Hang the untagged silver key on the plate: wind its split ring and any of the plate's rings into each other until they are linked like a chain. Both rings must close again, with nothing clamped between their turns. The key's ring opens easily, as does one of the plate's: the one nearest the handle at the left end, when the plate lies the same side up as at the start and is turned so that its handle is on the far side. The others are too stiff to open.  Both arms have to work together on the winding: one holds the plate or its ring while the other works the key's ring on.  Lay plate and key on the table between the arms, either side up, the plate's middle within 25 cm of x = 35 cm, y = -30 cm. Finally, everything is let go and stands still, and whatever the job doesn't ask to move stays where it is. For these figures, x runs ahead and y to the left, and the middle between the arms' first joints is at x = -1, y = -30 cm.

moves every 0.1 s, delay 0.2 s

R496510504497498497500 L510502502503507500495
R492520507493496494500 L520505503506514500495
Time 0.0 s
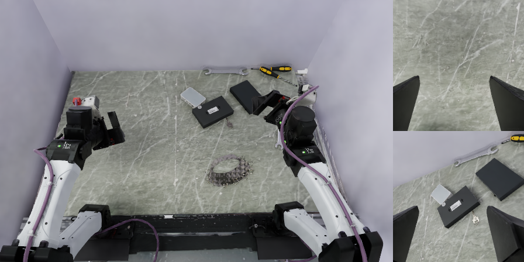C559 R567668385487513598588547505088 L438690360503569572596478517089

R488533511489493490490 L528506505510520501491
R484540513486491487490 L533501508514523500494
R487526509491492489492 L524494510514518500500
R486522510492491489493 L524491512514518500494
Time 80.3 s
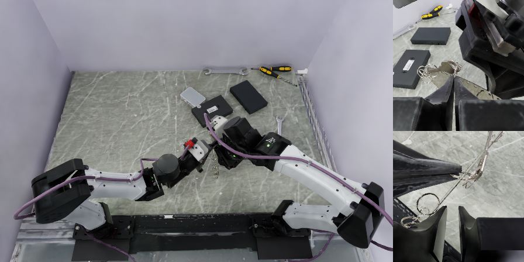C559 R530698344453579539568505573015 L525687352575498566567504425002

R496470530523508515500 L494531500470498489499
R496469530523508515500 L494532499470498489499
R497469530523509515500 L494533499470498489499
R497468530521509514500 L493533499469498489499
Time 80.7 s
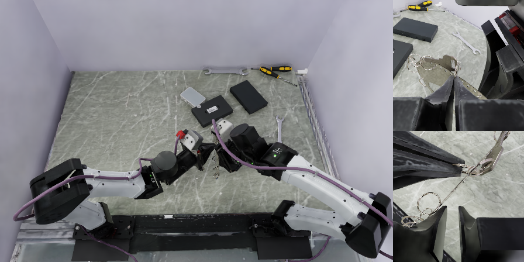C559 R530699343446572545568505574015 L526686352575497566564476427002

R497467529520509513500 L493534499469498488499
R496466529518509511500 L492535499475498494499
R497467529516509509500 L491536500481498499499
R498468528515509508500 L491537500487498504499
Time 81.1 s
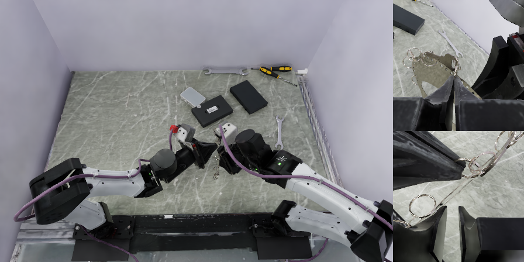C559 R530699344442565549567505574015 L527685352575497566557451434002

R499469528514509507500 L490537501489497507499
R499471525513508507500 L490537501491497508499
R499474521511507506500 L490538501491497509499
R500478517509506505500 L490536502492497509499
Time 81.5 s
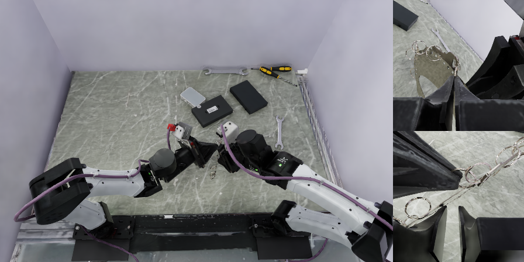C559 R529697346441561554569503572015 L527685351575497566554445436002

R500484512506504503500 L493529503494498508499
R499489507503502502500 L496520502496498506499
R499494503 L498513501498499504499
L500508500499499503499
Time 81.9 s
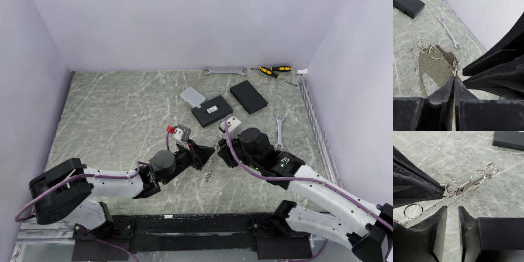C559 R529691350442554561573500569015 L524692351574505567558445440002

R500503498 L500503500
R500504497
R499504497 L501498500
R500504497 L501497499
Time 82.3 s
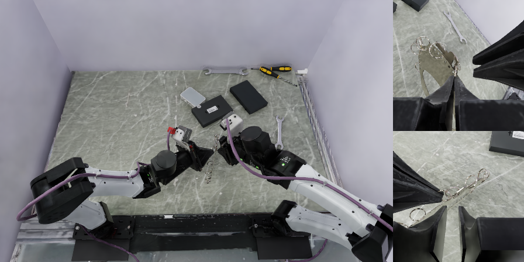C559 R529690351442553562573500568015 L524695351573509567560446442002

R500504498 L501497499
R500504497 L502497499
R500504497 L502497499
R500504498 L501496500
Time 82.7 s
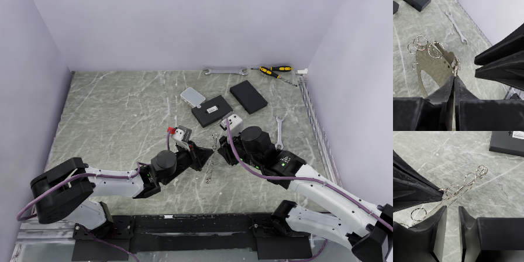C559 R529690351442553562573500568015 L524695352573509568561446442002

R500503498 L501496500
R500503499 L501496500
L501497500
L501497500
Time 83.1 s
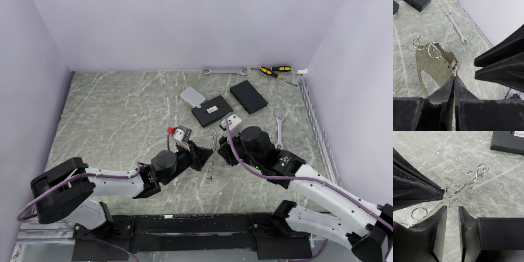C559 R529691351442554561573501569015 L524695352573509568561446442002

L501497501
L501497500
R500499501495504501500 L501496501507501505499
R500499502489509502500 L501496500512502510499
R500497503483513503500 L501496500517502515499
R502497503480516504500 L501495501520502517499
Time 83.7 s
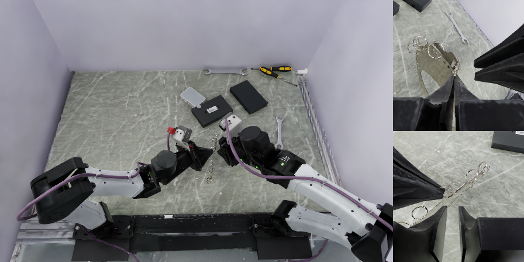C559 R529691351443556560574503568015 L524695352573509568562450440002

R504499502479517504500 L501494502521501518499
R504502499478517503500 L500493503522501519499
R504503498477517503500 L500493504522500519499
R504502497476517503500 L500494504522500520499
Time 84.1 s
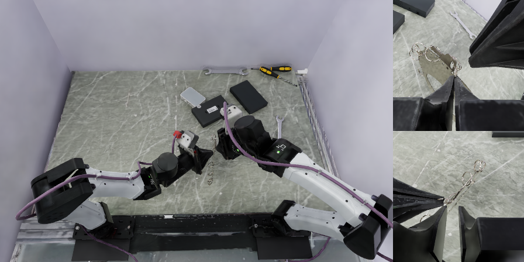C559 R529689353449565557582516555015 L524695350574508567566472430002

R504502497476518504500 L500494504522500521499
R504502496476517504500 L500495504522500521499
R504503496476517504500 L500496504522500521499
R504502496476517503500 L499498504522500521499
